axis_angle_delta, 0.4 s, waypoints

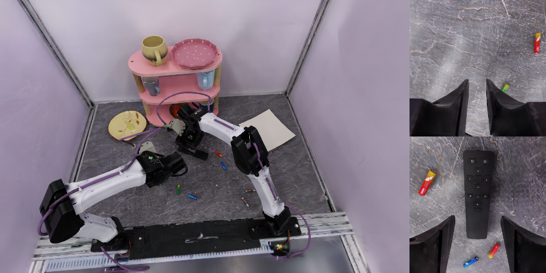R 373 0 54, 14 31 -94, 90 -43 -1, 62. L 206 150 131, 58 32 -75, 47 -88 -1, 21. Camera -176 -25 925, 57 -3 -82, -7 -100 -1

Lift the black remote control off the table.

right position: -0.1 0.0 -2.5; rotation: -0.25 -0.05 -0.97 1.7; gripper: 6.2
left position: 0.0 0.0 0.0; rotation: 0.83 0.55 0.00 0.1; gripper: 2.2
